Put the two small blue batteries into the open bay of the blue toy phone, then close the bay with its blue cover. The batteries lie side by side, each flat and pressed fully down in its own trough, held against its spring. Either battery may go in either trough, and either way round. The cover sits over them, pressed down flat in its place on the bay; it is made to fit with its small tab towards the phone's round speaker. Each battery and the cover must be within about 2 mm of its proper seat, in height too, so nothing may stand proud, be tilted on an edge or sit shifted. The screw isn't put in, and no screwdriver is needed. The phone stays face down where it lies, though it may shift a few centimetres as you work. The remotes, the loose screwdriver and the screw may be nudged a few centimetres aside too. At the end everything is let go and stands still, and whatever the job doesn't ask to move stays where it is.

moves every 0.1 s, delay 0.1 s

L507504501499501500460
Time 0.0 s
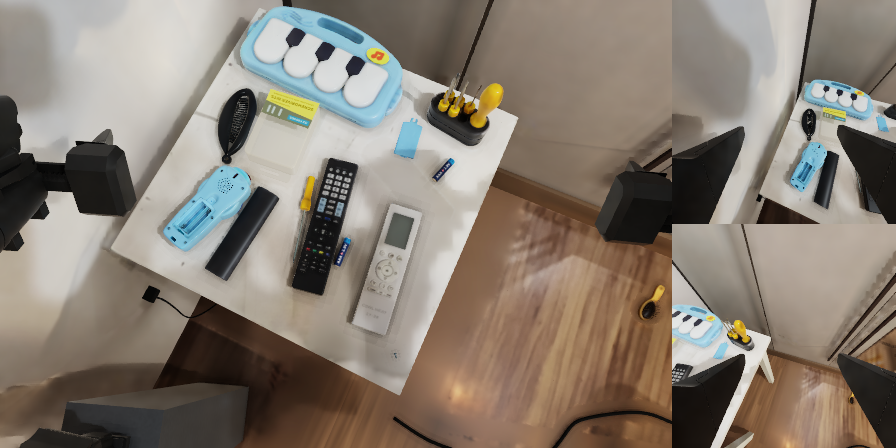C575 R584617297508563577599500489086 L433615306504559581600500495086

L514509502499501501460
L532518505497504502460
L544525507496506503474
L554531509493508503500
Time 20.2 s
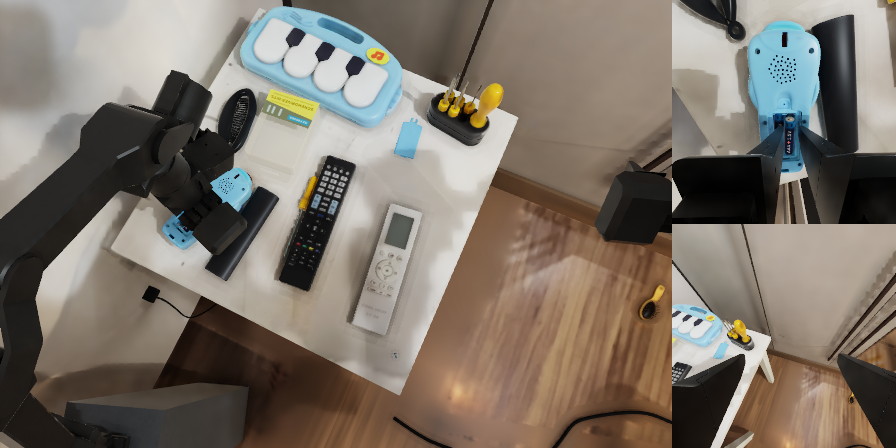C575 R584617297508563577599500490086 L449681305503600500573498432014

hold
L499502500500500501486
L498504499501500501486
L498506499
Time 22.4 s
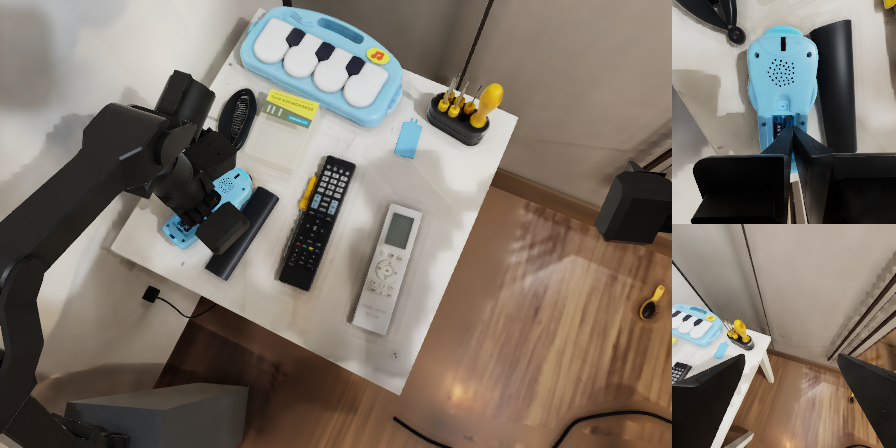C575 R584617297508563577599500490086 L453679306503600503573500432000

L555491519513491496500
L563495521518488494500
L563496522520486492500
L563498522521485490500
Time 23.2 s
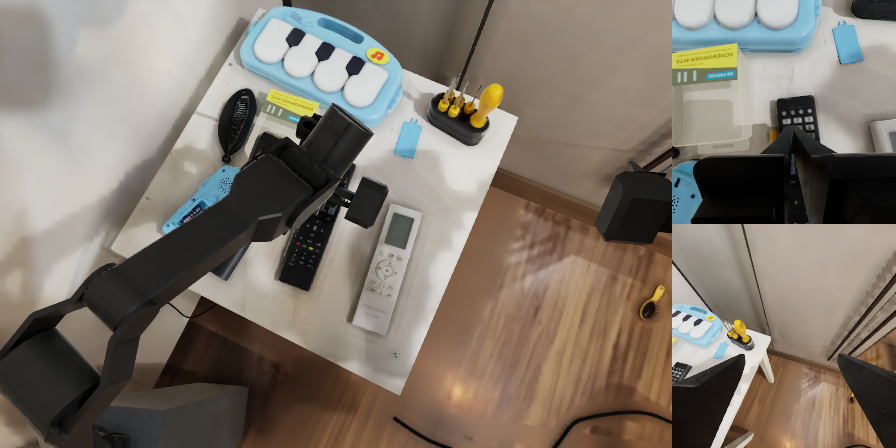C575 R584617297508563577599500490086 L503678321516583553593505464000

L559505521513492490500
L547508517507495494500
L537510514503497498500
L523509509
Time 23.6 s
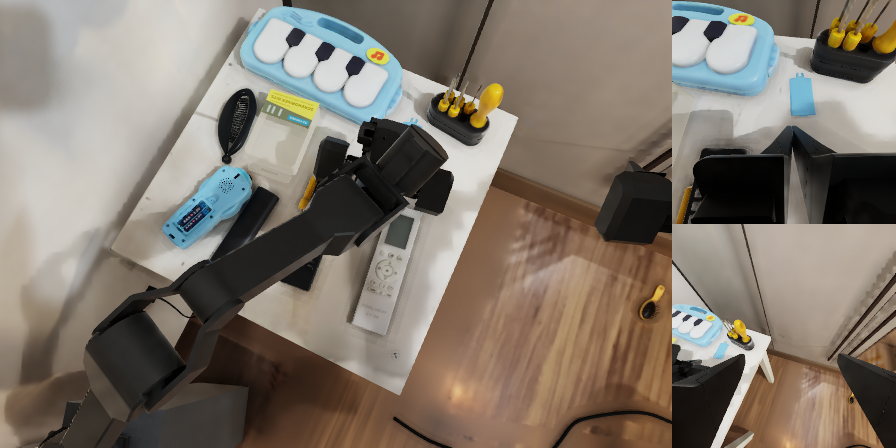C575 R584617297508563577599500490086 L521681327519574564596500471000

L514508505
L505505502
L501502501
hold
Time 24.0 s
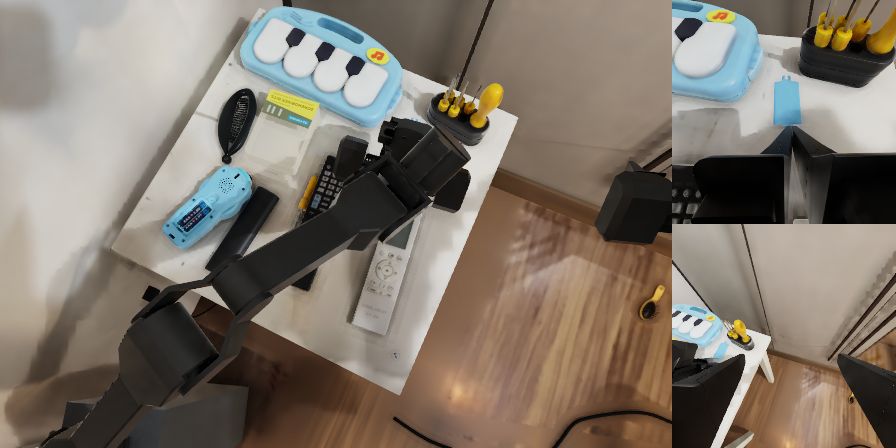C575 R584617297508563577599500489086 L526684329518574564596501472000

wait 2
L501502508500500499540
L503503514500500499540
L505504523501500499533
L507506529501500499511
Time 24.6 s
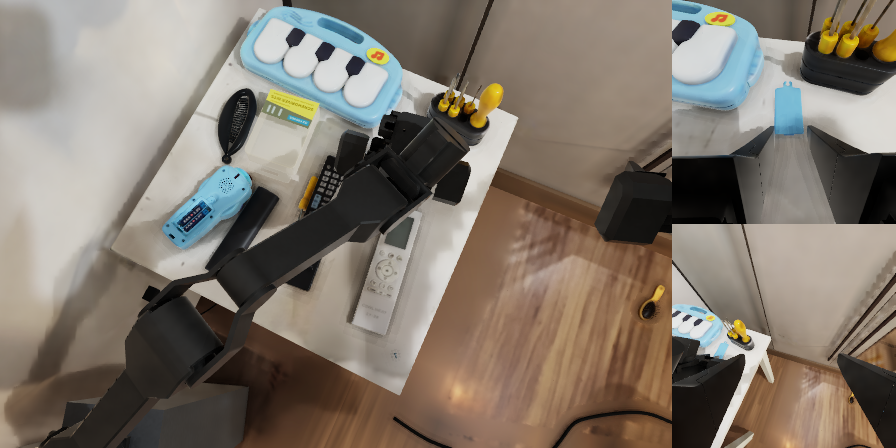C575 R584617297508563577599500489086 L527685333519574565596500472037

L506508523
L503509514
L502509505
L502507501
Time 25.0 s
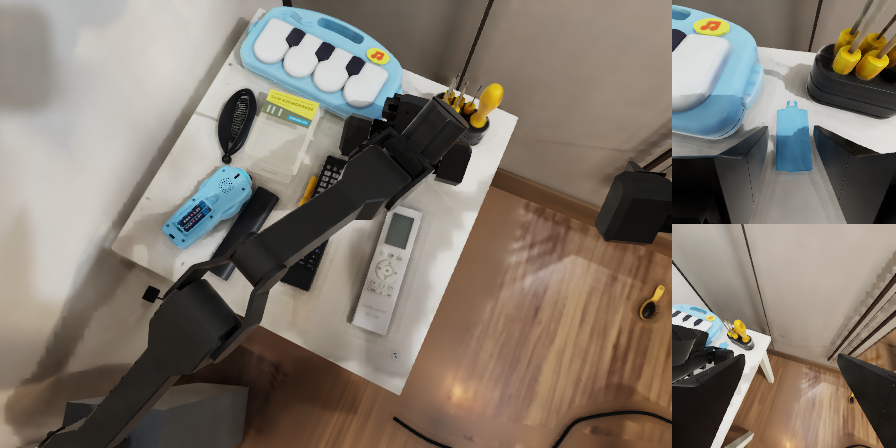C575 R584617297508563577599500489086 L529689340519573565596499472042

L501503501
L500502500
L500502499
L500503499
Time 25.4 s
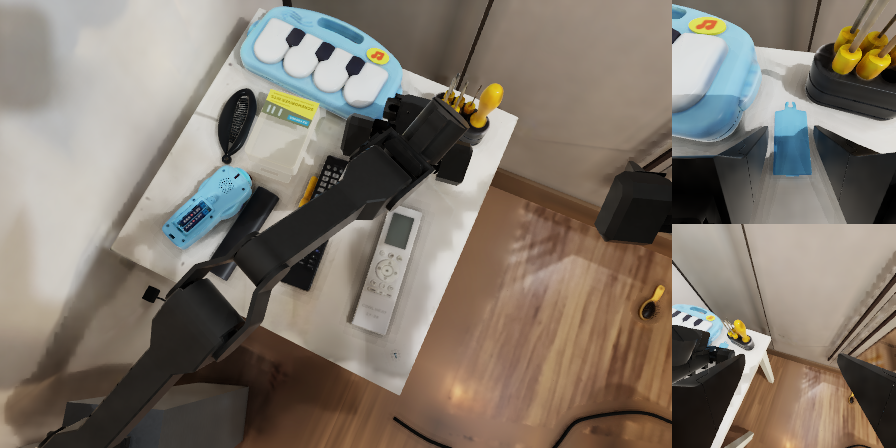C575 R584617297508563577599500489086 L529689341520573566596499472042

L500503499
L500502499
hold
L500502500
L499502500
hold
L500501500500500500483
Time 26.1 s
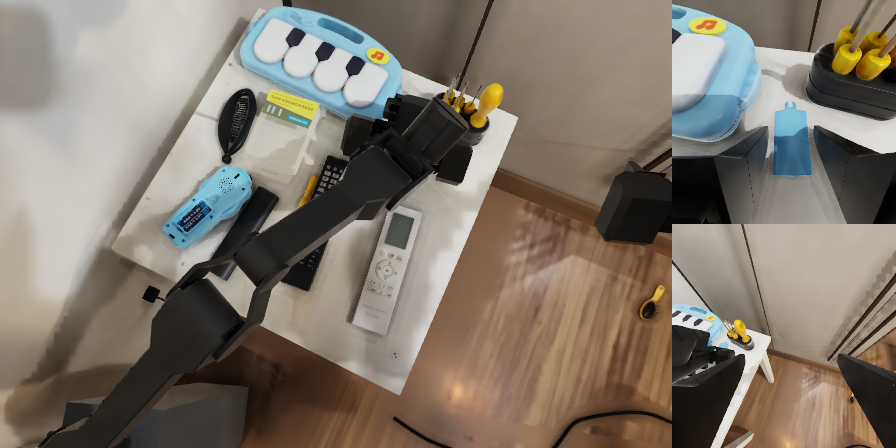C575 R584617297508563577599500489086 L529689341520573566596499472042

L500501500499500501483
L500501499499500500494
L501500499500500500495
L500501499500500500495
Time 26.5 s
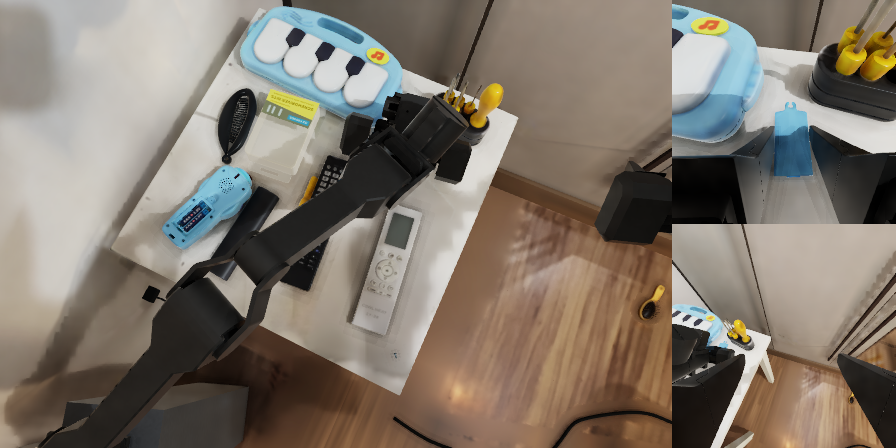C575 R584617297508563577599500489086 L529689341519573566596500473030

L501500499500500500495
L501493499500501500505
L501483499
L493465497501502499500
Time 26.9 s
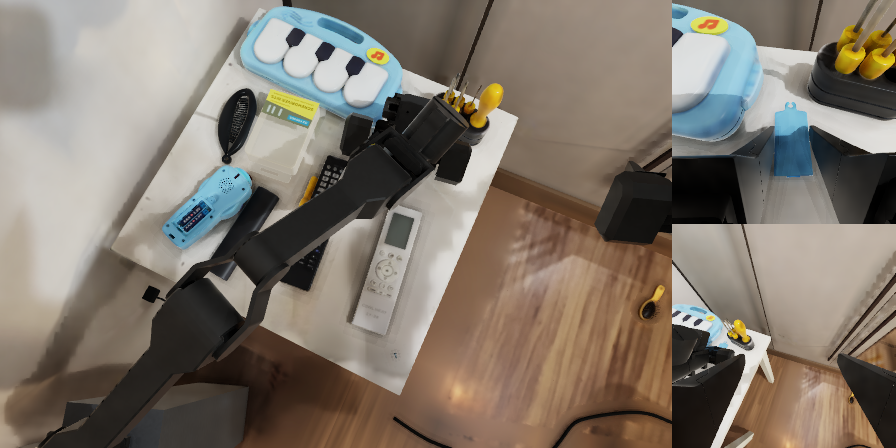C575 R584617297508563577599500489086 L529689341519574565596500472030

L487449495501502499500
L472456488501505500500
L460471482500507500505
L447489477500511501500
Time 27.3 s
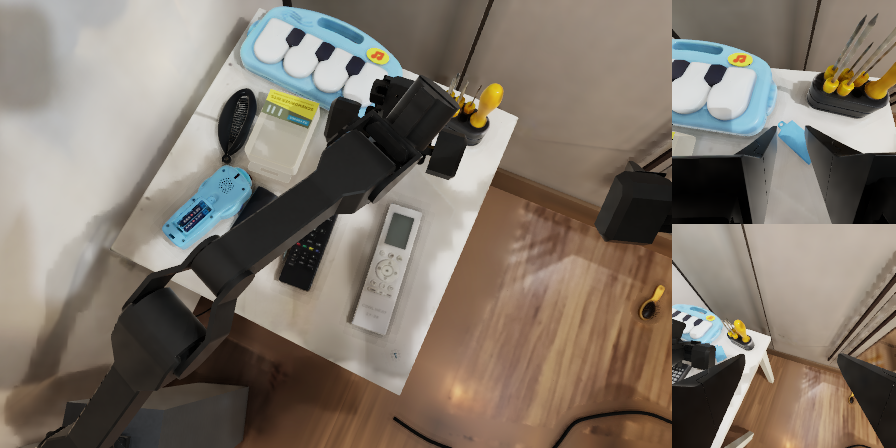C575 R584617297508563577599500489086 L521674337522574563594500467025

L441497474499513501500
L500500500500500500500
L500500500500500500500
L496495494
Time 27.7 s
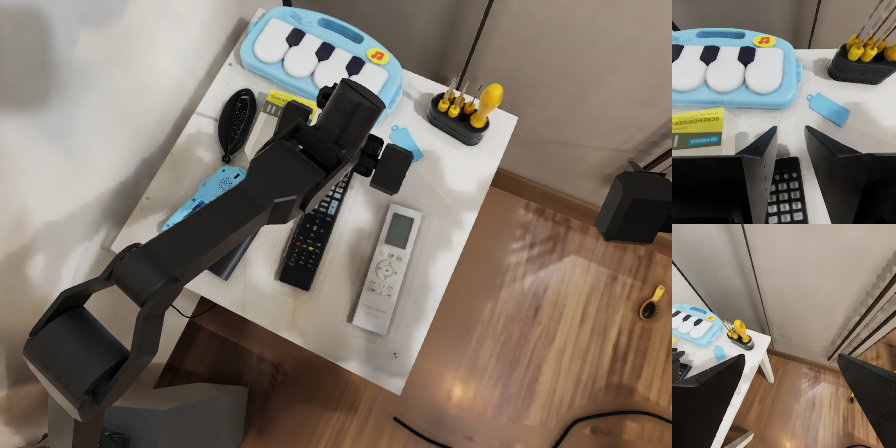C575 R584617297508563577599500489086 L509673332527576560591500459025

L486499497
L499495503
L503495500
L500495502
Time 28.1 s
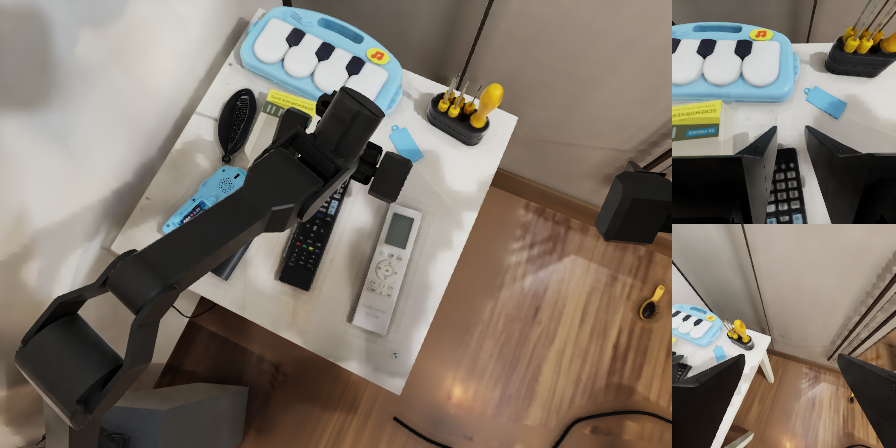C575 R584617297508563577599500489086 L507674330528576558590500456025

L500494502
L500497501
hold
hold
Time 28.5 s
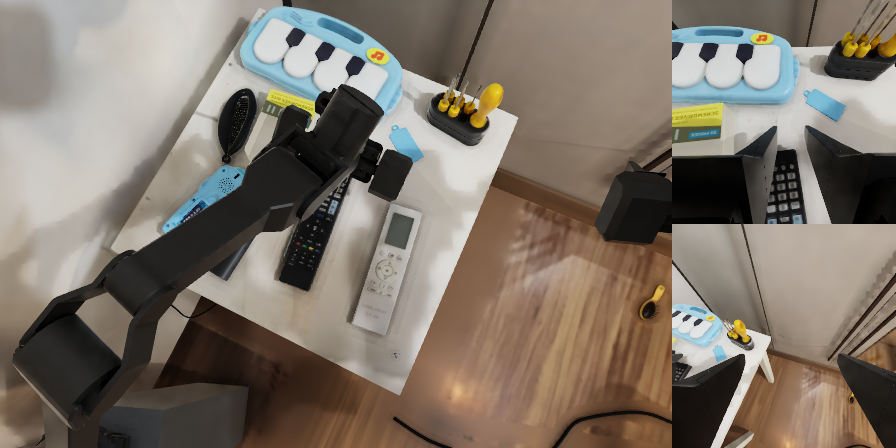C575 R584617297508563577599500489086 L507673331529575559590500457025

hold
L507502501501501500511
L514505501501501500511
L529511502503505500505
L540517503505508500500
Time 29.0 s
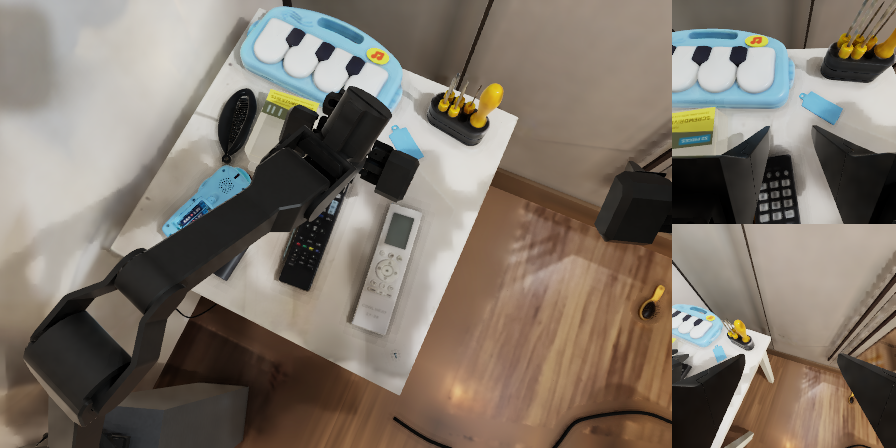C575 R584617297508563577599500489086 L512675331530574560589500455036

L540517504506508500500
L534516503505507500500
L523511502503503500500
L513508502
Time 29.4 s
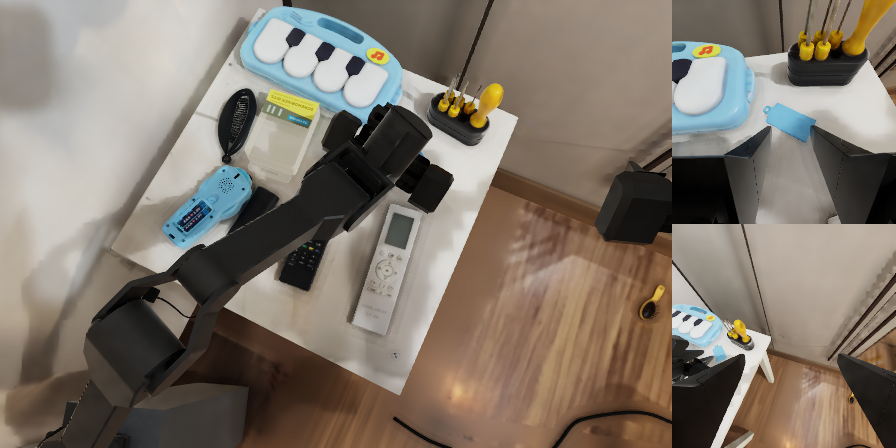C575 R584617297508563577599500489086 L525681332536570561584503446036

L506503501
hold
hold
hold
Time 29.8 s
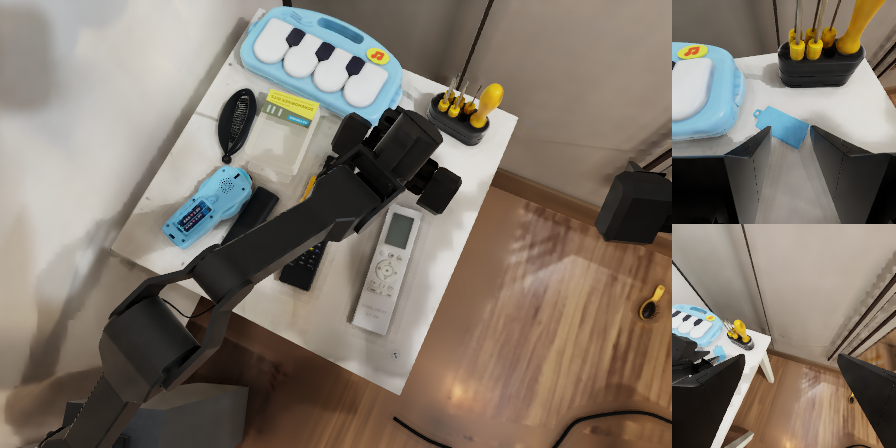C575 R584617297508563577599500489086 L528683332536570562584504446036

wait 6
L504505506
L508508512
L510510517
L511509519
L508509512
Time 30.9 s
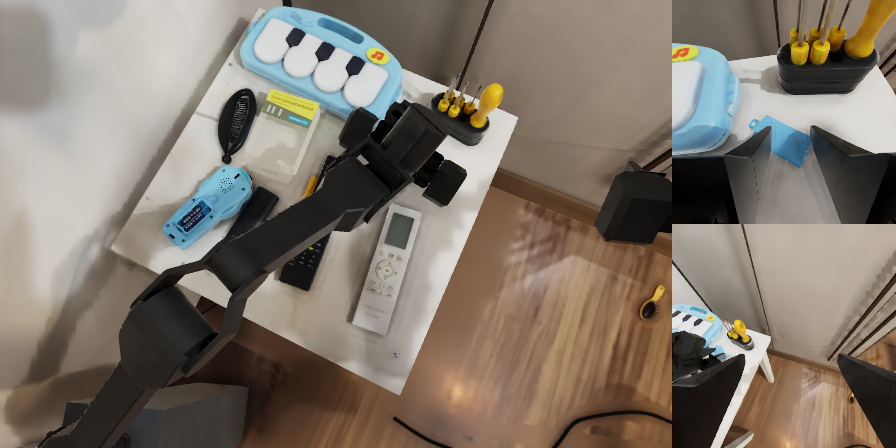C575 R584617297508563577599500489086 L531686338535570562585504447036

L503508505
L501507501
L500505501
L500503498499505500500
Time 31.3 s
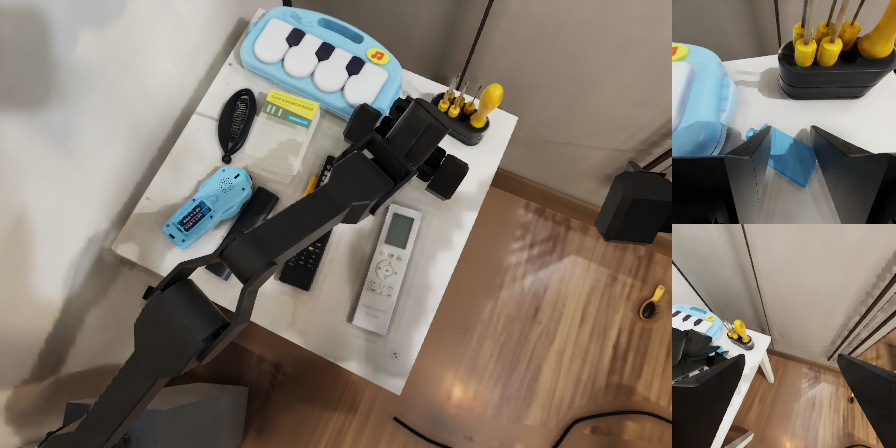C575 R584617297508563577599500489086 L532689339535570562585504447036

L498503495499509500500
L494503489498517502500
L492503484497522503500
L488503480496527505500
